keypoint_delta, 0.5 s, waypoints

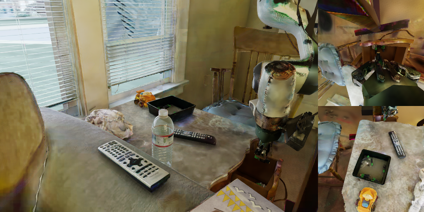R 369 456 622, 19 96 22, -63 29 -72, 13. Camera 449, 1 40 92, 100 -2 0

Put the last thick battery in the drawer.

R515583509495503489511496509
